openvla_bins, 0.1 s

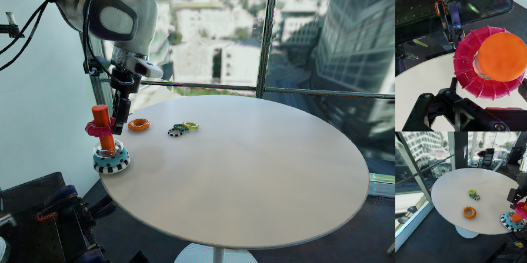R -235 -11 617, -32 90 30, -38 -42 83, 84. Camera 415, 0 -88 -48

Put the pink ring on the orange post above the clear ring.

128 130 129 128 128 128 128
